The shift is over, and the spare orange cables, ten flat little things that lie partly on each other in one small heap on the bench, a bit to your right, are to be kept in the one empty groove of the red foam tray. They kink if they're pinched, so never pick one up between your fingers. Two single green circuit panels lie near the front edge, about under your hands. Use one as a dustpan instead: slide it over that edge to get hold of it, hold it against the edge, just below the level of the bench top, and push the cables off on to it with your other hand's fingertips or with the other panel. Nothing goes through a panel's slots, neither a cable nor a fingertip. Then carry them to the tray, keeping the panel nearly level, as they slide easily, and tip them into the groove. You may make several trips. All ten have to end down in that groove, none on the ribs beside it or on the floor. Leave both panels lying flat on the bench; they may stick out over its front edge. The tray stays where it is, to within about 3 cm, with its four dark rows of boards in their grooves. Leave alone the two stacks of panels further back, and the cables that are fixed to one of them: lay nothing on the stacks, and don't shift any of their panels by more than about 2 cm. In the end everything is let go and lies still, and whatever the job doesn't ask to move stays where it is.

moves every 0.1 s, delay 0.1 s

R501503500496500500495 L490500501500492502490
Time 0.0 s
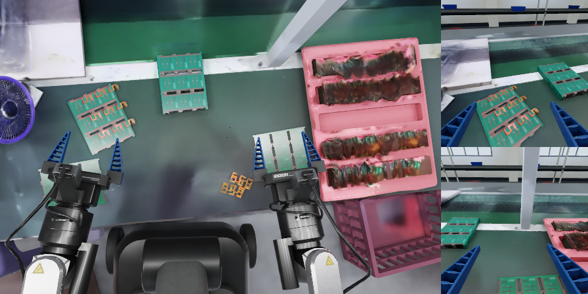C583 R557683262487526596599497514101e573636136 L452686262516527595599498484101e438639135

R502505500492501499495 L479500502501485504491
R499506500489498498491 L483504494493489502490
R496508500487498499494 L487508487486494500494e413481517
R499508500486498498491 L491516480479499500492e411476524
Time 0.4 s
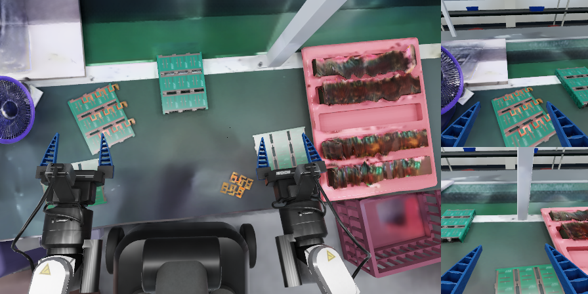C583 R560686262490539592599499511094e591633143 L444685263499529596600500501089e433638136

R499506501486499499493 L493518477477499499495e433477524
R501506502486499498490 L492512480480499499492e453480522
R501506502486499498493 L492507484484499499494
R502506502486500499490 L490507485485498499492
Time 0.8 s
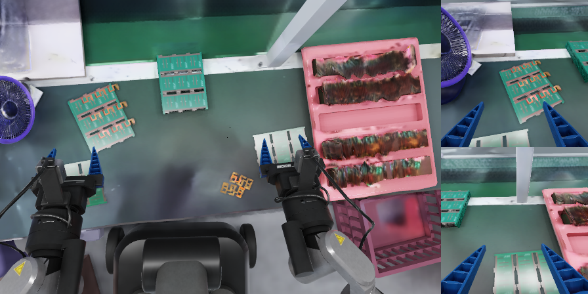C583 R561691261491561579599499511081e607627159 L439692253497558582600499505078e406629145

R502506503486500499493 L489508486484498499495
R502506503487500498490 L489507486484498499492
R503505503488500498494 L489505488486498500494
R501502503492500499500 L493502494492499500500
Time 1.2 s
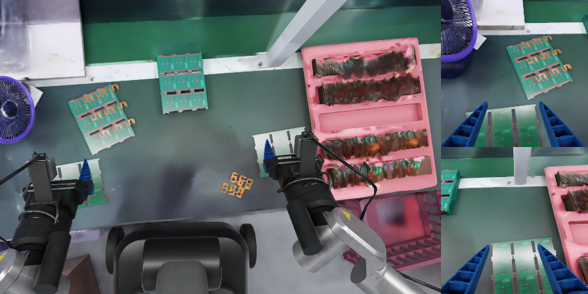C583 R561695260493576564599500510070e612625171 L435696246495575566600499509068e398624152

R503502504494500499493 L494502495493499500494
R503505501493500499493 L493503493492498500495
R504504502493501499500 L493502495493499500500
R502503502494501499500 L495502496494499500500
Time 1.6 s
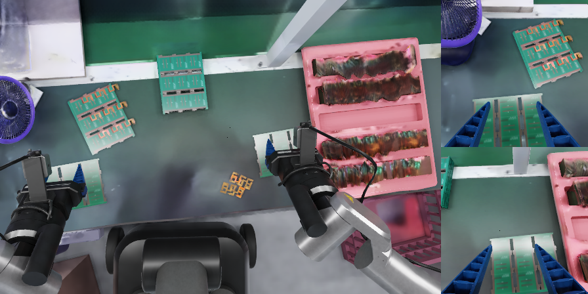C583 R562697260494582556600501509064e612624178 L433697243495582557599499511063e394622157

R502501502497500499500 L496501498496499500500
R501501501498500500500 L497500499497500500500
R502503500497500500500 L496501498497500500500
R503503501496500499500 L496501498497499500500
